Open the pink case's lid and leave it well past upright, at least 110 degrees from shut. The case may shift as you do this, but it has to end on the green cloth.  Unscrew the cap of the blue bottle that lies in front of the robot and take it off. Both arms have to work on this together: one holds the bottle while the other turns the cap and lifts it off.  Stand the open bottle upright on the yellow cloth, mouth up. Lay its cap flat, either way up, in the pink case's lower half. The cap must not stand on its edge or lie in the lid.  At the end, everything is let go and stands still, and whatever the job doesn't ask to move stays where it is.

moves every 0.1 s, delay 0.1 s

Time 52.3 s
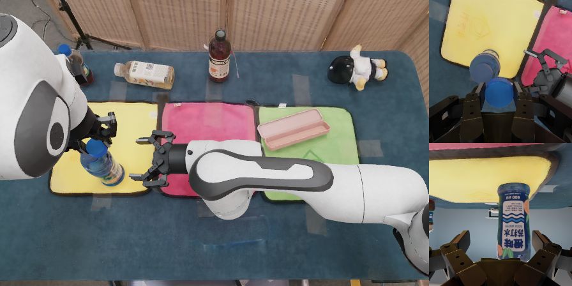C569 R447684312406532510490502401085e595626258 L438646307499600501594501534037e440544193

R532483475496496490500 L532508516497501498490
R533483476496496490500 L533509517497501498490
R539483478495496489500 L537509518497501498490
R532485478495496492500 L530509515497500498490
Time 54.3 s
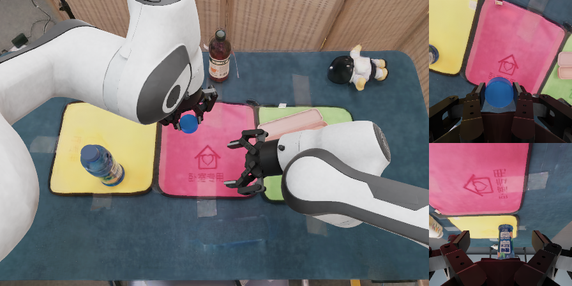C569 R507671304428569509490502401085e605569216 L485650321504600496594498534037e434546223

R532494475497498492500 L531520518498501501490
R538493475497497491500 L535521520
R528495477497497493500 L528519517
R531495477497498493500 L530521518
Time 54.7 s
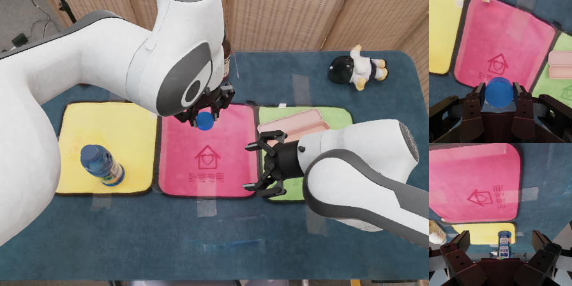C569 R518669301433574508489501401085e604564207 L494652324504600495594498534037e434549230

R533495477497498492500e493488465 L531523519
R538494476498498491500e492488461 L535525520498501502490
R529496478498498493500 L528523517
R532496478498497492500 L529525518
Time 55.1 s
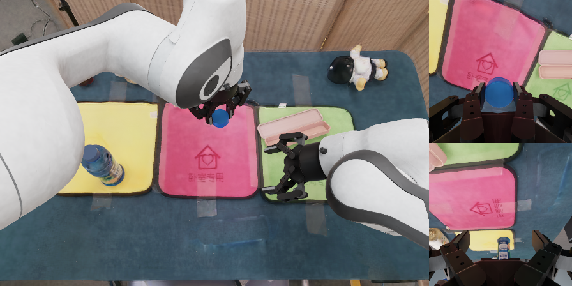C569 R529667299437577508488500401085e602561198 L502654327505600493594498534037e434553237

R534496478498497492500 L530527520
R539494478498497491500 L534529521
R545493478498497491500 L538532521
R547492478498497491500 L540534521499501502490
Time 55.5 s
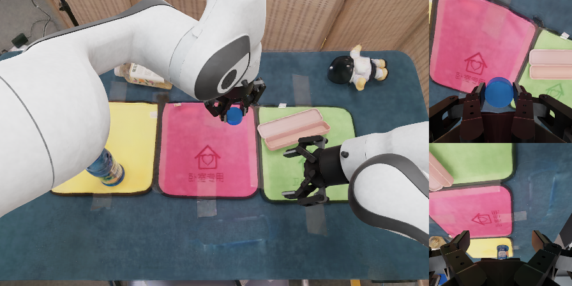C569 R539665296442581507488500401085e600559190 L511657330506600492594497534037e437558245

R548491480499497491500 L539536521499501502490
R534493484499497493500 L528531518499501503490
R534492485499497493500 L527533518500501503490
R536492484499496492500 L528534519500501503490
